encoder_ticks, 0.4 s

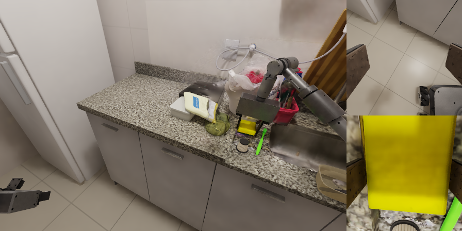R joints 152 -65 -104 -64 55 108 52, 678 -346 220, 9 4 -100, -44 -90 -8, 78. L joints 111 117 -80 -145 12 88 -7, 367 459 196, 56 4 -83, 3 -100 -3, 78. Torso joints 199. Base. Camera 81 -1 716, 82 0 -58, 0 -100 -1
3777,1309,862,1325,2672,3280,2635,78,3312,3378,1132,396,2185,3045,1966,78,199,0,0,2048

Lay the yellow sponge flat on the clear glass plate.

3775,1309,865,1326,2673,3280,2634,60,3312,3378,1132,396,2185,3045,1966,78,199,0,0,2048
